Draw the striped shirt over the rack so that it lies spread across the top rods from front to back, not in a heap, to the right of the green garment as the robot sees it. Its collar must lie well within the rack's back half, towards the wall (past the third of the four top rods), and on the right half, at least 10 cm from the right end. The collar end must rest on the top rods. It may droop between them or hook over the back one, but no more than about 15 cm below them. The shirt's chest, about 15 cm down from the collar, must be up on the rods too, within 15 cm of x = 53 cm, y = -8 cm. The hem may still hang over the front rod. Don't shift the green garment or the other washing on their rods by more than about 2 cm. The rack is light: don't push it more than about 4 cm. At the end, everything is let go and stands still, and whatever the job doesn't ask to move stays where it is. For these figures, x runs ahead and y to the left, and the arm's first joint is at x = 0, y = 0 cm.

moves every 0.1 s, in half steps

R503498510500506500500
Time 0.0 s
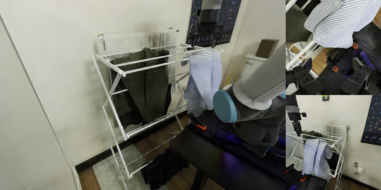C531 R568541430501600502599499484085

R512492532500524500500
R528486567498550501500
R548480604498576501500
R569476636497598502500
R585476654498612504500
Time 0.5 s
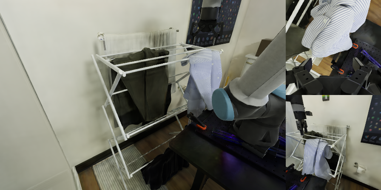C531 R573539441501600502591500458085

R596480657498616504500
R594484642498606504500
R579490614497586502500
R557494576498558501500
R535498544498534501500
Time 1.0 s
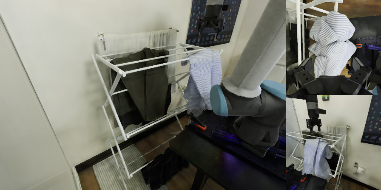C531 R585536460500600500560500420085

R519500524500518500500
R509502511500508500500
R505502504
hold
hold
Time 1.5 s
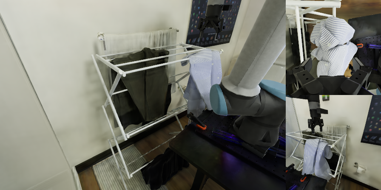C531 R587536462500600500555500417085

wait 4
R497528499
R492590498
R486650492
R483664487
R485634486
R490590487
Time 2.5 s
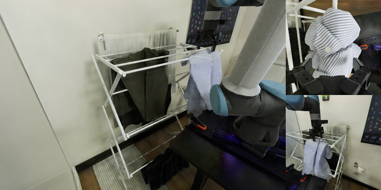C531 R586552462500600500555500417085

R492550491
R496526493
R497512495
R496506498
R497502499
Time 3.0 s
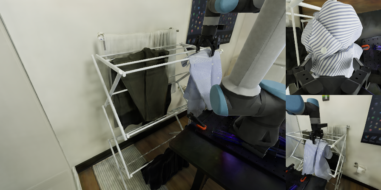C531 R585559461500600500555500417085

hold
hold
R500498500500502500460
R500498500500502500460
R500498500500502500460
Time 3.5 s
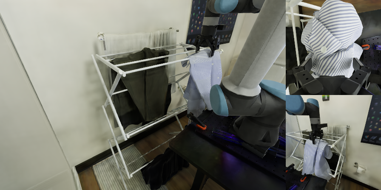C531 R585559461500600500555500417085

hold
R500498500500500500460
R500498500500500500460
R500498500500500500460
R500498500500500500460
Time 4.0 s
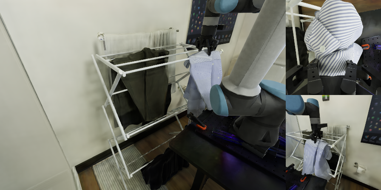C531 R585559460500600500555500416046

R501500502500500500460
R501500502500500500460
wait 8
R500482500
R500462500
R500424500
R502390499
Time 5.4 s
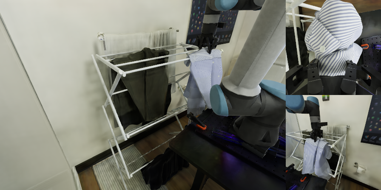C531 R585556461500600500555500416046

R501358497
R501336497
R500322496
R500360496
R500356496
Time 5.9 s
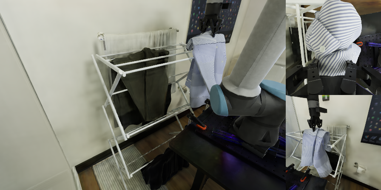C531 R585533461500600500555500416046

R500352496
R500336496
R497324499
R495318503
R495360503
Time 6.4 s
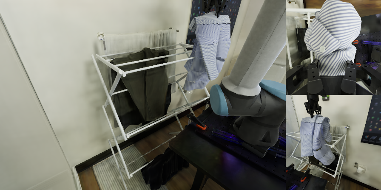C531 R585508461500600500555500416046

R488360514
R481360523
R474358531
R470360536
R475394529
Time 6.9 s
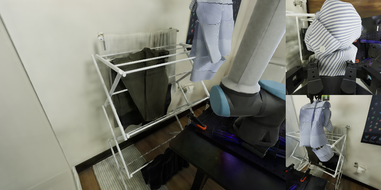C531 R582487465500600500555500416046

R482430520
R489462509
R493482504
R496492500
R496496498
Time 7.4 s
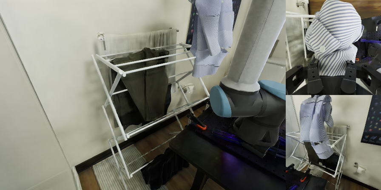C531 R581481468500600500555500416046

R496498498
hold
hold
hold
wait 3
R497506514
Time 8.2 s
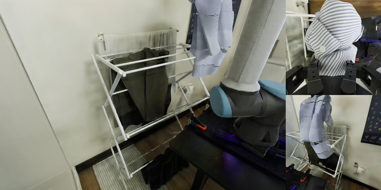C531 R580480467500600500555500416046

R483518550497500499490
R460540601495500499490
R429568654491500496490
R399600695490500494490
R412586662492500495490
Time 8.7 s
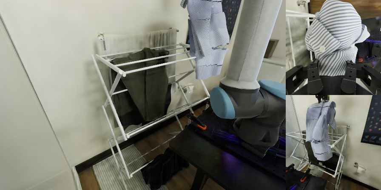C531 R574487483501600496555496416046

R394608670491502493490
R385622663491502493490
R380630655493502492490
R396614627493500492490
R424584587495500496490
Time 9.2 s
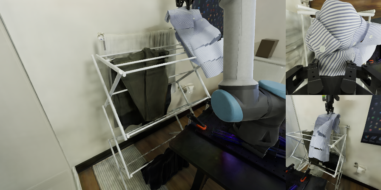C531 R558504506505600492554491416046

R452552552
R475528529
R488514514
R493506509
R496502505
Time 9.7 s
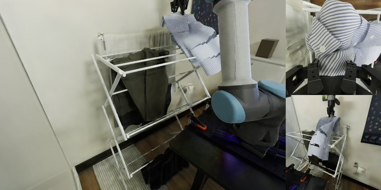C531 R553510511505599491554489416046

hold
hold
hold
hold
hold
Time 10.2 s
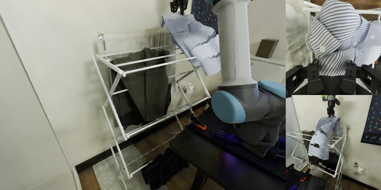C531 R553510511505599491554489416046

hold
hold
hold
hold
hold
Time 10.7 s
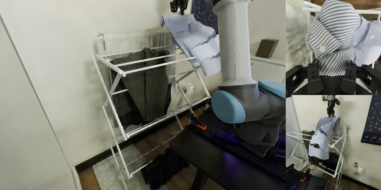C531 R553509511505599491554489416046

hold
hold
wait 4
R503512501
R503524501
R503536501
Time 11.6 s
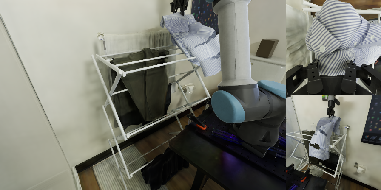C531 R553511511505599491554489416045

R501542502
R501546502502500499490
R501544502
R499544505
R497546507
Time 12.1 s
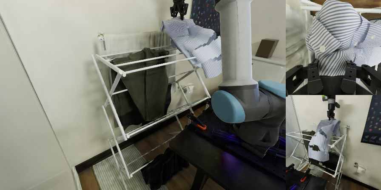C531 R553517511506599491554489416045

R495546508
R493548509
R492548510
R492548510
R492548510
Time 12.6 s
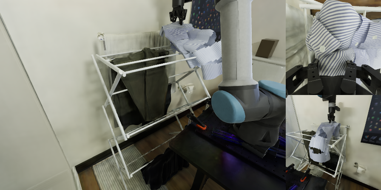C531 R553524513506599491554489416045

R492546510
R489546513502506499490
R485544518500514500490
R482542520500518500490
R481542523500522500490
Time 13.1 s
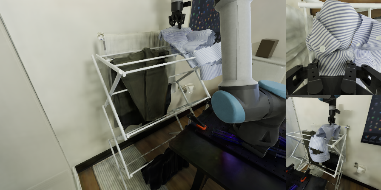C531 R552530515505599491550490414045

R481540523500522500490
R482538520499520498490
R484532516499516498490
R484528516499516498490
R484524516500516500490
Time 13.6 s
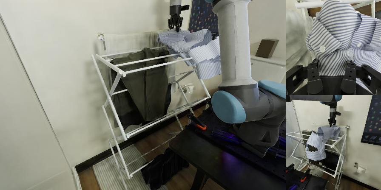C531 R550535517505599490541489410045

R483522519500516500490
R483520519500516500490
R485518518500516500490
R484518516500516500490
R486516515500514500490
